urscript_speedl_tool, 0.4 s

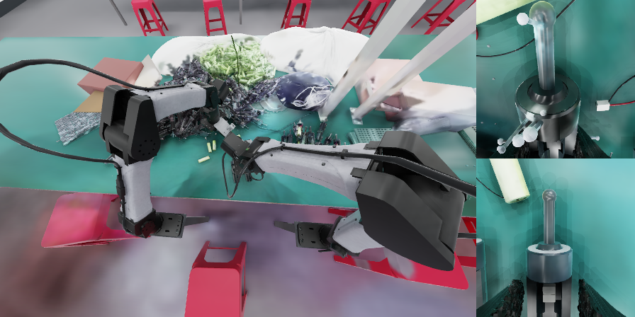R 19 543 196, -4 97 26, 99 -1 17, 38. L -132 547 409, -10 97 21, -62 11 -78, 26. Camera 563, -3 92 39, 100 3 0

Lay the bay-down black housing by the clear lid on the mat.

speedl(in_tool([0.012, 0.004, -0.042, 0.07, 0.09, 0.00]), a=5) # right
rq_move(153) # right
speedl(in_tool([-0.006, -0.001, -0.017, 0.05, 0.25, -0.08]), a=5) # left
rq_move(255) # left
